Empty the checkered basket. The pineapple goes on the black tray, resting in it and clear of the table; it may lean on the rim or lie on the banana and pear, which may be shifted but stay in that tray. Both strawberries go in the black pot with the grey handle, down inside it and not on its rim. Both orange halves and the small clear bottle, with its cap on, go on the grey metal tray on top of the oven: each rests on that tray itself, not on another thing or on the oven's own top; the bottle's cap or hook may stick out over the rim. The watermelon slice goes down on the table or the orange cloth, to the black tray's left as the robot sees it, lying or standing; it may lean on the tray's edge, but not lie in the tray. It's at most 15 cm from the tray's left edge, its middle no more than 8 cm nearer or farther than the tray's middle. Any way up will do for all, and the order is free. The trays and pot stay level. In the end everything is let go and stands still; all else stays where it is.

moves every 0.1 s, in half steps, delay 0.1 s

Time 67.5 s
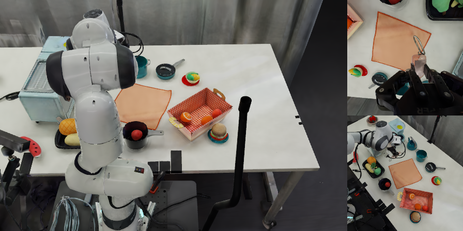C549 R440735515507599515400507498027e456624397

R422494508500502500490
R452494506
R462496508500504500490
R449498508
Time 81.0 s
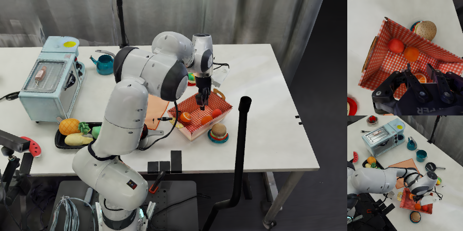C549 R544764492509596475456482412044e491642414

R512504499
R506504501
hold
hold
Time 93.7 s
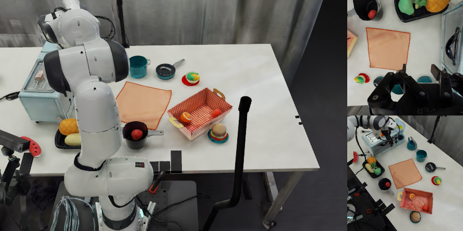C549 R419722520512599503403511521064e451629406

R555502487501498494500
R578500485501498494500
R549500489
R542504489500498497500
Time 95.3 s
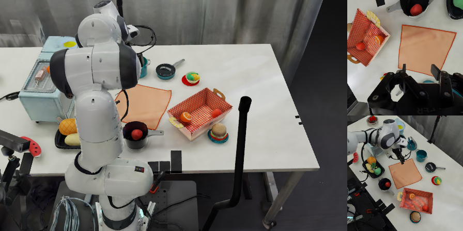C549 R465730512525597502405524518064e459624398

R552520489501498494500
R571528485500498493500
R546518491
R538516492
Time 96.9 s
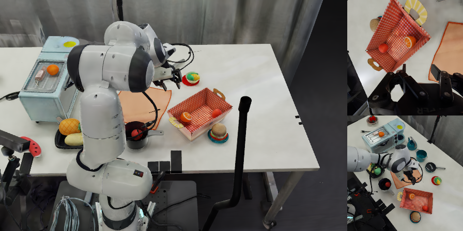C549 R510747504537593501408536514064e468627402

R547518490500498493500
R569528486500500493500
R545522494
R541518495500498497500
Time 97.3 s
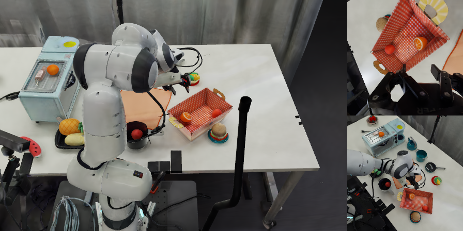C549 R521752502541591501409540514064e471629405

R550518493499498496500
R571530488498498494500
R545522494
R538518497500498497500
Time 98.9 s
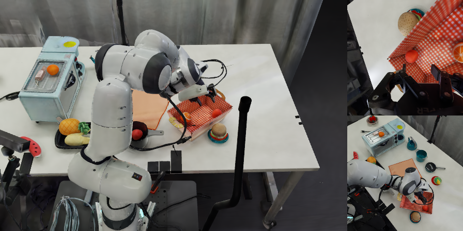C549 R550763497548588500413548511064e479636412

R510506500502498499500
R504504499
hold
hold
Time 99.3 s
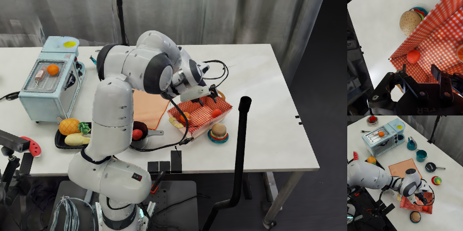C549 R551764497549587501413548511064e480638414

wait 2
R512522503498514501506
R528542507497526502506
R535560514497520502506
R531554512498510501500
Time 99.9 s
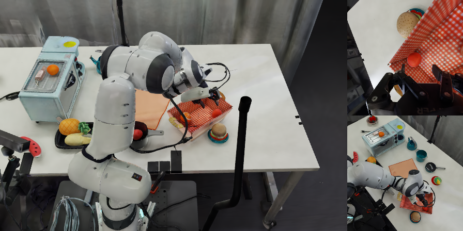C549 R556773498547588493415548521070e482642418

R526540501500506500500
R514518502
R510518503
R510522500
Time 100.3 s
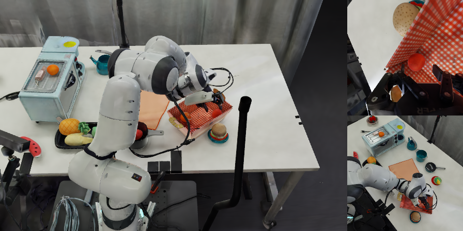C549 R559777498548588492415548523070e485647422

R514526499
R513522501
R508514501
R506512501
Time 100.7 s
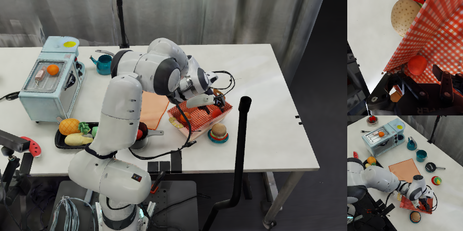C549 R561781498547588492415548523070e486650424

R507516500
R510516500
R508512501
R504506502
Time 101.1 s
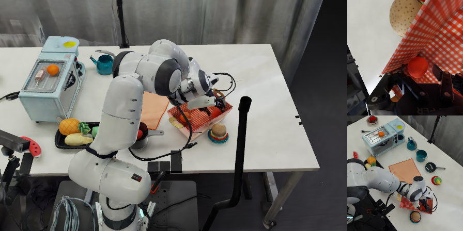C549 R562783498547588492415548523070e487651425

hold
hold
hold
R500502500498500501460
R500502500498500501460
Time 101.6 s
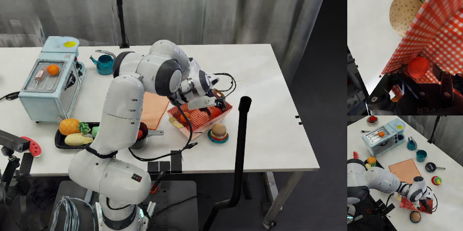C549 R562783498547588492415548523067e487651425

R500502500501500502460
R500500500501500502460
R499500498500500500460
R497500500498500501460
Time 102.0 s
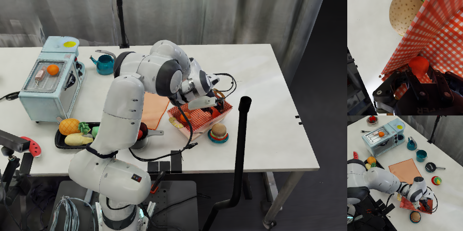C549 R563784498547588492415548523041e487651424

R478466501500500500460
R460434502500500500460
R436412487498498504490
R425420476497496510490
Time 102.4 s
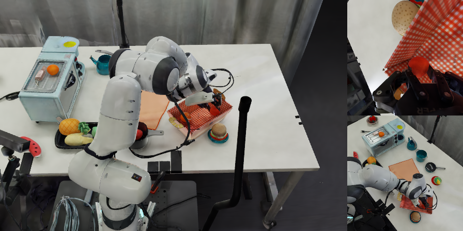C549 R555772498546588492415547522041e483644419

R421436464498496514490
R420442459496494515490
R427454462498494514490
R439466468498496511490
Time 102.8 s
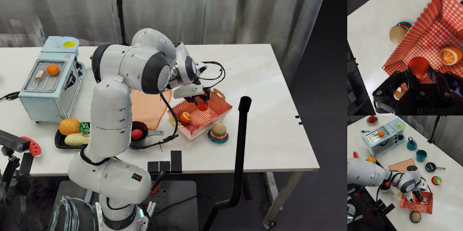C549 R537759490537593492409538517041e476631407

R445474469497496510490
R465484483499498506490
R461484481499498506490
R452488476499496508490
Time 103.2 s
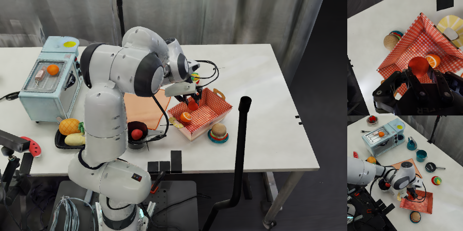C549 R528756486532594492407533515041e472626399

R432480468498496511490
R460482480499498506490
R463492480499498506490
R451498477499496508490
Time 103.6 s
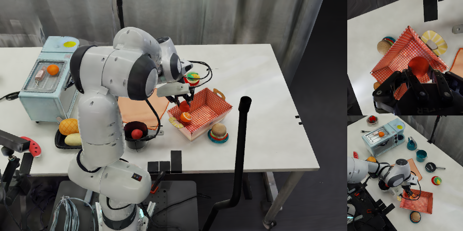C549 R518753481527596491405528512041e469623392

R432492468498496511490
R459488478
R463496480499498506490
R451504477499496508490
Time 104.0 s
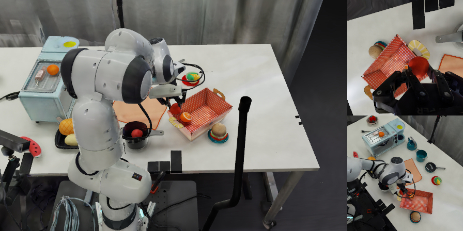C549 R509752477523597491403524510041e466621387

R429500468500496510490
R457496479
R463498480499498506490
R452502478498496507490
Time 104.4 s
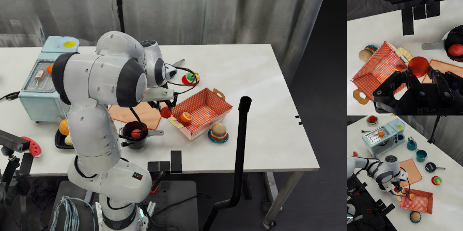C549 R499752472518598491402519508041e463619382

R430498469497496510490
R457496479
R465498479501498504490
R452504476500496507490
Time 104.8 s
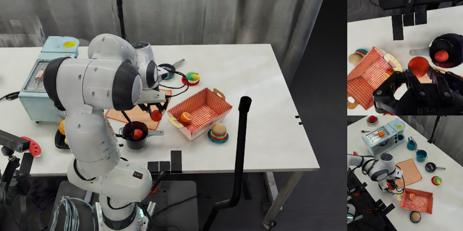C549 R488752468514599489401514505041e461618377

R429504468499496508490
R459498481
R465506483499500506490
R461512481500498507490
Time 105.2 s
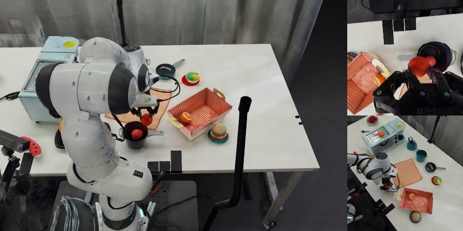C549 R478753463509599489401509503041e459618373

R451514477500496507490
R460508482501498504490
R478504491
R484508495501498504490
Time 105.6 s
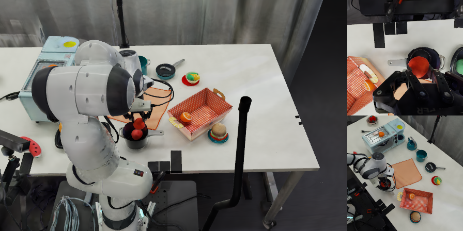C549 R469755459505599488400505501041e458618372

R485512493499498506490
R485514493
R489512498501500504490
R490512497
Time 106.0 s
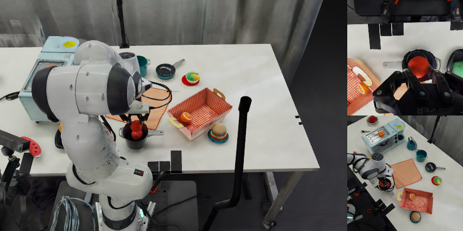C549 R466757458502599488400503500041e458618372

R491512494501498504490
R490510497
R490508500500498503490
R496506501
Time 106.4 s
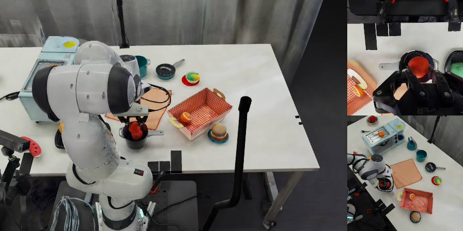C549 R465759457501599488400500499041e458618373

hold
hold
hold
R501528502
R500550500
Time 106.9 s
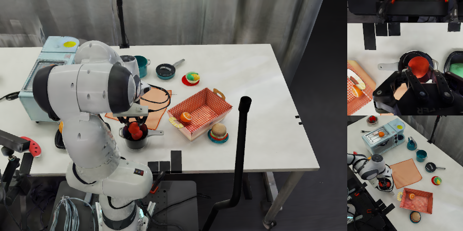C549 R464762457500599488400500499040e458618377

R500558500
R502528503
R502514503
R501518502
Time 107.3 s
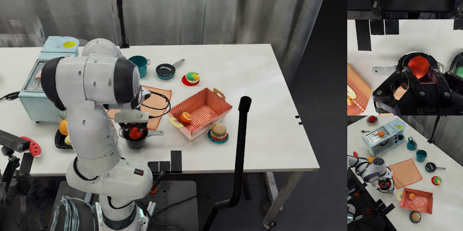C549 R464768457500599488400500499040e459620383

R502528499
R503524500
R503516500
R501512502
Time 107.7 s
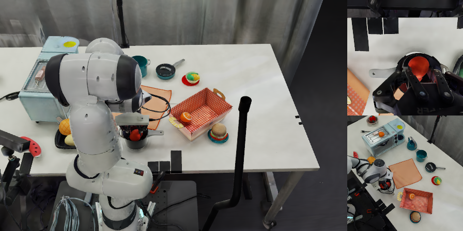C549 R464773457500599488400500499040e460621387

R500514500
R501516502
R501512502
R501506502
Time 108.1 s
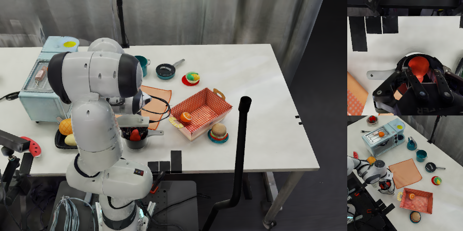C549 R464776457500599488400500499040e461621389

hold
hold
hold
hold
hold
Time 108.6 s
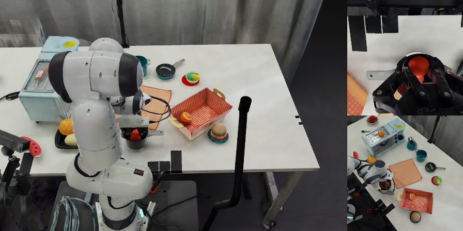C549 R464776457500599488400500499040e461621390

hold
R500500500500500500518
R502500499500500500518
R502500499500500500518
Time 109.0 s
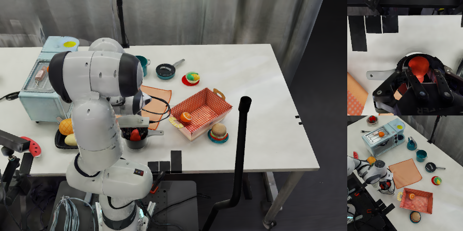C549 R464776457500599488400500499046e461621389

R500500500500500500512
R504464505
R508428511
R521420519501490502500
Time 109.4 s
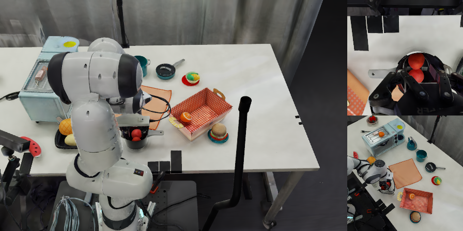C549 R466769458501599488400501499058e460620386

R531444522501480504500
R549476529501478504500
R558480534504476505500
R552482534502476503500
